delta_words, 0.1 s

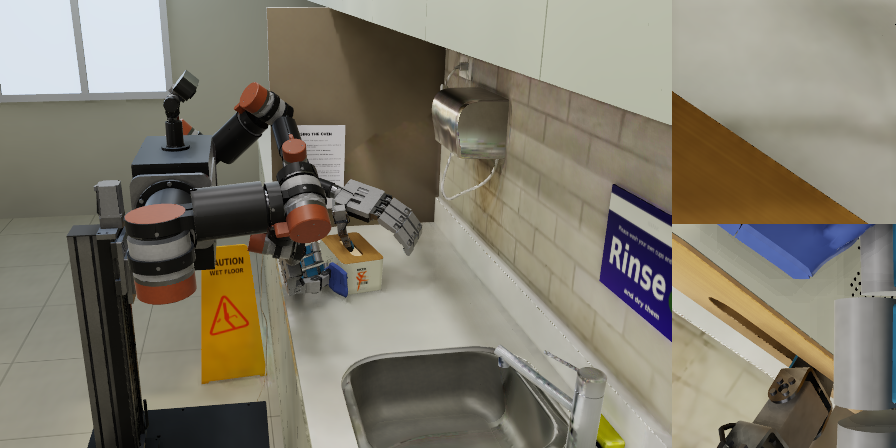R -17 783 1759, 95 0 33, 33 1 -95, 0, tips -98 -79 125, -88 -94 123, -50 -87 90, -26 -103 88. L 95 731 1845, 13 92 38, 99 -12 -4, 142, tips -103 39 146, -158 206 126, -126 219 128, -95 235 127. Camera 840, 0 34 94, 100 0 0

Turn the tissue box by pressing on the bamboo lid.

R right 3 away 1 tipaway 0t501500500i500501499m500500500r500500500 L open 2t500500500m500500500
